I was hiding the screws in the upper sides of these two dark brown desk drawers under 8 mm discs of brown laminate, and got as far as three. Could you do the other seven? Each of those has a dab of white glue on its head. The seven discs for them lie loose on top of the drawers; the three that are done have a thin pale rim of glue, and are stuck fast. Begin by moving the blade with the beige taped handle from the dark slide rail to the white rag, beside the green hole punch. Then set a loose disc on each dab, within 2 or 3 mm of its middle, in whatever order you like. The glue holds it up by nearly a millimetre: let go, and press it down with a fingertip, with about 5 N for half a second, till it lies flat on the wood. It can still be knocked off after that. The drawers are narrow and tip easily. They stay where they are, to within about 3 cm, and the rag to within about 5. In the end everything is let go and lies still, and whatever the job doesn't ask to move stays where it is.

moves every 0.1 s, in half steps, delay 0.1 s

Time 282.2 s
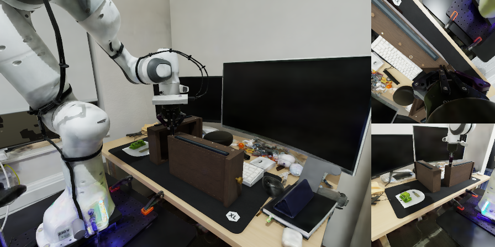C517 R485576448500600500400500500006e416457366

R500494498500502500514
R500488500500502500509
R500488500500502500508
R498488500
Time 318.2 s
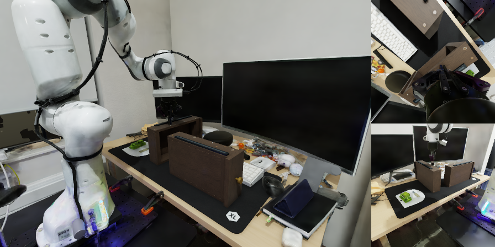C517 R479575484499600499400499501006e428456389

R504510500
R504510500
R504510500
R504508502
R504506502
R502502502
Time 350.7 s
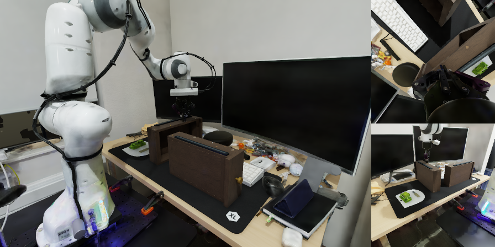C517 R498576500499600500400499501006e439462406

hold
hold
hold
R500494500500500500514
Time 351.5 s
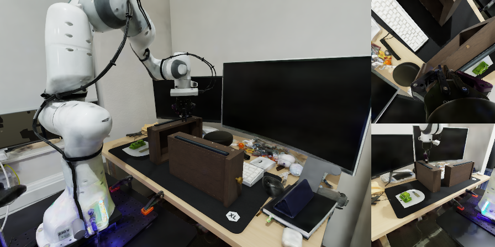C517 R498576500499600500400499501015e439462406

R498490500
R498490500
R498490500
R498490500
R498492500
R498494498
R498496498
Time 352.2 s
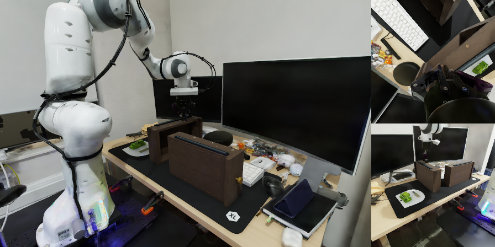C517 R498575500500600501400500501015e439462406

hold
hold
R498502496
R498500496
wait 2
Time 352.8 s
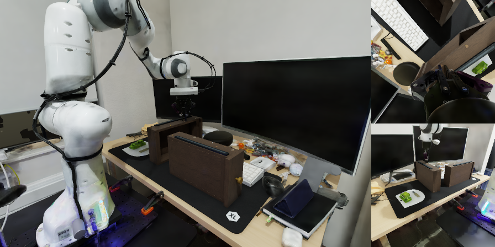C517 R498575500500600501400500501015e439462406

hold
hold
hold
R500500500500500500485
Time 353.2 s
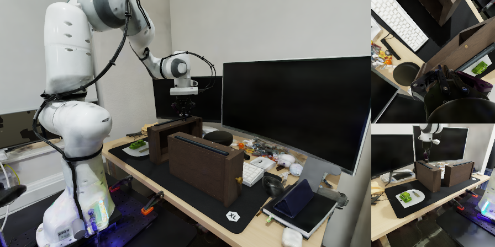C517 R497575500499600500400499501015e439462406

R500500500500500500485
R500502500500500500489
hold
hold
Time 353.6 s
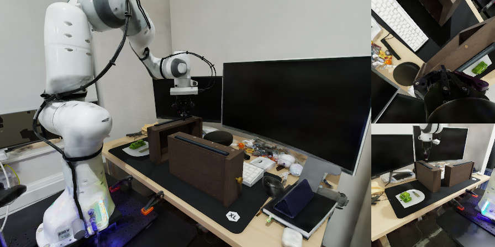C517 R497575500499600500400499501000e439462406

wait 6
R500516500
R498532500498500502500
R500532500
R500528502
R502522504
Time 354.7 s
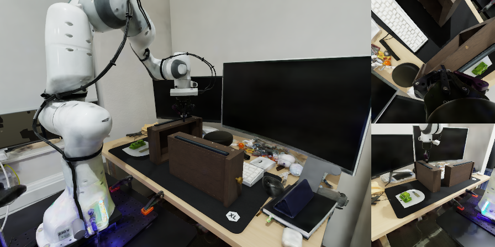C517 R497576500499600499400499501000e439462406

R502522504
R502522502
R502522502
R502504502
R502488502
R502474502
R502460502
R500458502500500498520
R500456502502500498520
R498464500502500498516
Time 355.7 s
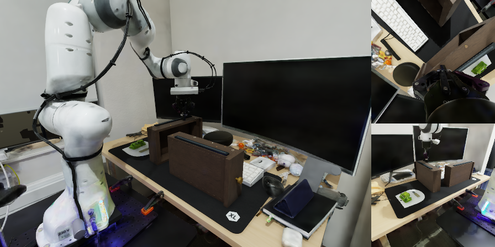C517 R498574500499600499400499501008e439462406

R498470496500500498506
R498474496
R498478496
R498478496
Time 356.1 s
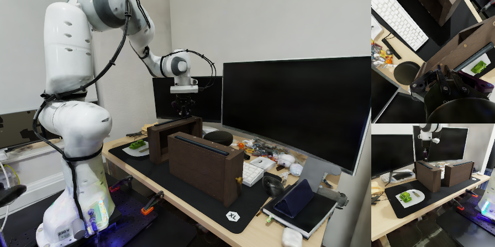C517 R498573501499600500400499501019e439462406

R498478496
R498480496
R498484496
R500492496
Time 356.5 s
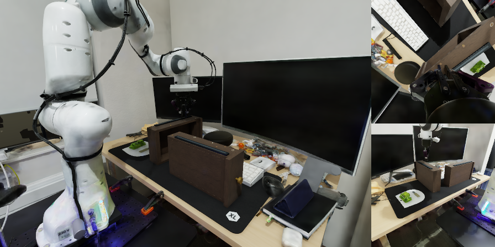C517 R497571500499600500400499501019e438462405

hold
R502504498
R502506498
R502506498
R500506500
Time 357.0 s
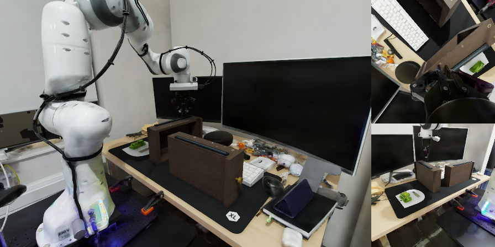C517 R497569500500600500400500500019e438461404

R500506500
R500506500
R500504502
hold
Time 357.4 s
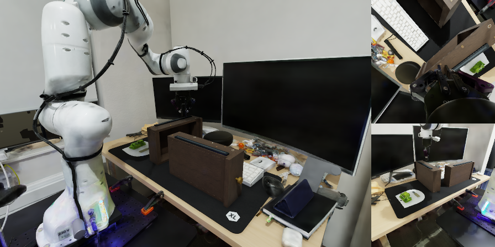C517 R497570500500600500400500501019e438461404

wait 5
R509500483502502500500
R516500463502504500500
R526500435
R531498414502504500500
R530492412
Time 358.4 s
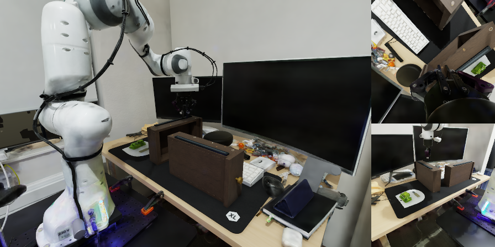C517 R500571496499600498400499503019e438461403

R530490408504500498500
R526490405
R526492399506500498500
R517492425506498498500
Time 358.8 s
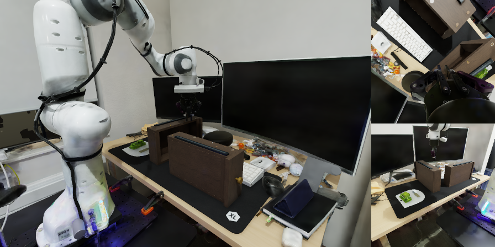C517 R505571483499600497400499506019e437459397

R519492423506498498500
R519492421506498498500
R526494409506498498500
R518494429506496498500
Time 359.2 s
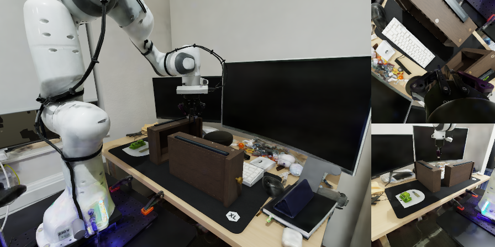C517 R509571472499600498400499508019e435458392

R519494427506498498500
R519494423504498496500
R526494411504498496500
R518494431506496496500
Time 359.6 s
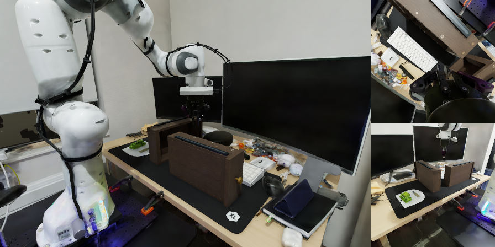C517 R513571461498600497400499510019e433457387

R519494427506496498500
R521494423506498498500
R526494411506498498500
R518494431506498498500
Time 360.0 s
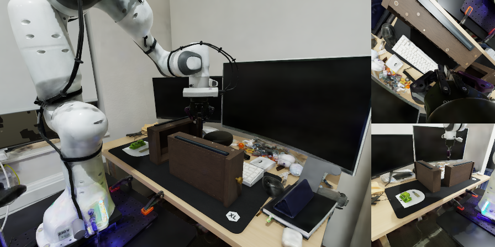C517 R517571451498600498401499511019e432456383

R518494429506498496500
R519494427504498496500
R523496415504498496500
R518494435506496496500
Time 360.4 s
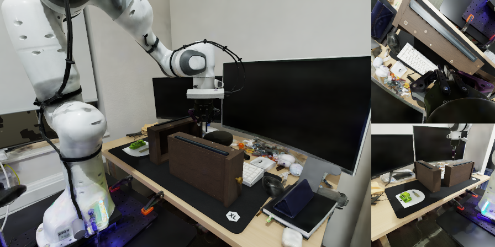C517 R521571440498600497401499513019e430456380

R520494431506496496500
R521494427506498496500
R523496419506498496500
R523496419506498498500
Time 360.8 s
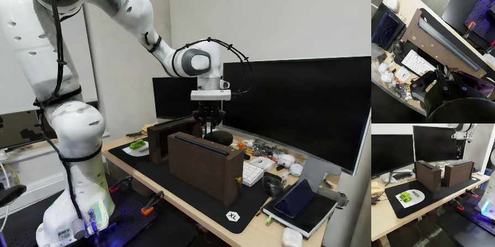C517 R525571429498600498401499514019e429456377

R520496429506498498500
R516496443504498496500
R509496458504496496500
R506500468504496496500
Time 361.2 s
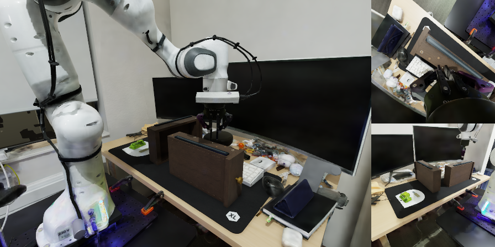C517 R528571419498600498401499516019e429456375

R504502474504498496500
R503504476504498496500
R503506476504498496500
R503510480506498496500
